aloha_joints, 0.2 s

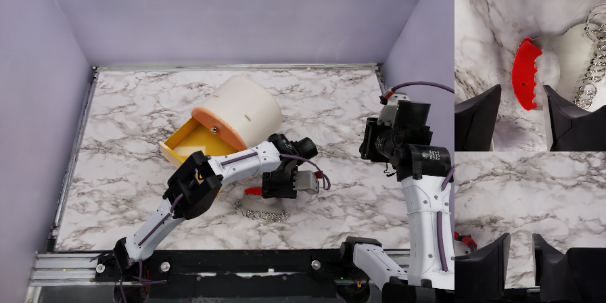R joints -7 56 68 -57 -2 -2, 250 -329 249, 69 -5 -72, -7 -100 0, 26. L joints -61 136 117 -64 5 36, 230 -93 30, -2 -13 -99, -99 13 0, 48. Camera -164 38 965, 49 0 -87, -1 -100 0
[-1.070, 2.380, 2.035, -1.119, 0.084, 0.626, 0.53, -0.122, 0.986, 1.183, -0.990, -0.029, -0.033, 0.29]

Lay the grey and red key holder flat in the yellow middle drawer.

[-1.069, 2.384, 2.042, -1.124, 0.095, 0.615, 0.54, -0.122, 0.986, 1.183, -0.990, -0.029, -0.033, 0.29]
